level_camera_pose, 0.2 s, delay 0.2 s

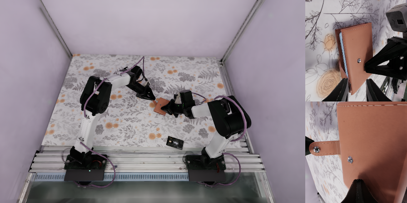R 98 824 419, -73 62 30, 56 79 -25, 0. L 33 797 473, 78 58 -25, 49 -81 -32, 21. Camera 850, 4 87 49, 100 -4 0
R524706355427562530556579475000 L508699368578558475549419468021

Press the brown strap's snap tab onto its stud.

R525707355429563531557578474000 L508700368578557474549419468021
